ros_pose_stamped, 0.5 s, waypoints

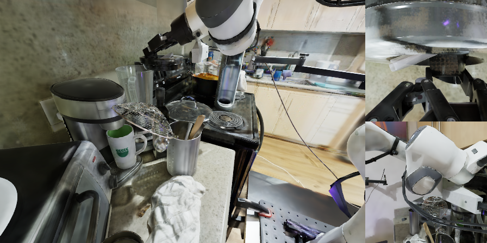R 632 -220 401, 88 4 -48, -5 100 0, 41. Camera 316 246 450, 31 -80 -51, -92 -39 5
pose: {position: {x: 0.6323, y: -0.2195, z: 0.4012}, orientation: {x: -0.021, y: 0.859, z: 0.011, w: 0.512}}
gripper: {position: 0.0408}

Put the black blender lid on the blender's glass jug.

pose: {position: {x: 0.7178, y: -0.2100, z: 0.4094}, orientation: {x: 0.000, y: 0.857, z: 0.004, w: 0.515}}
gripper: {position: 0.0012}
